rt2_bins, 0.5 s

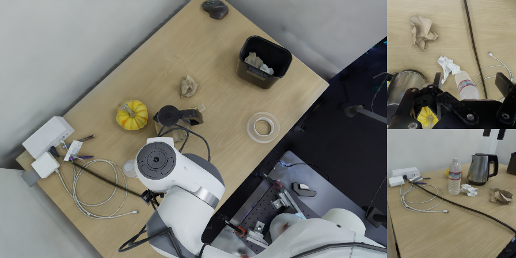R 465 166 282, -4 12 -99, 0 99 12, 88. Camera 397 114 1069, 14 -16 -98, -75 -67 0

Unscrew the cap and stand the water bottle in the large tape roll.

0 172 147 120 118 125 129 1
